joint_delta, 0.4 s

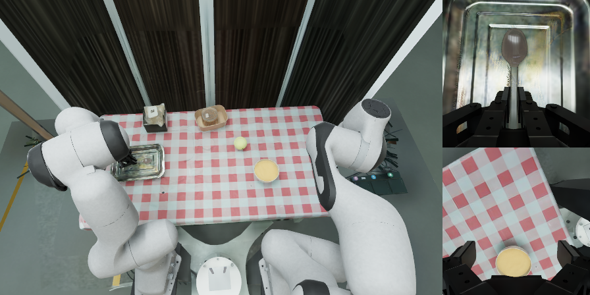R joints -12 -41 -8 -153 -5 112 49, 314 -365 323, 2 1 -100, -94 35 -2, 85. L joints 24 23 6 -134 -40 142 99, 426 437 27, 7 -37 -93, -99 -17 0, 8. Camera -95 -7 1160, 47 2 -88, 4 -100 0

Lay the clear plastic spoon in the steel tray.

L500493501495501498500495
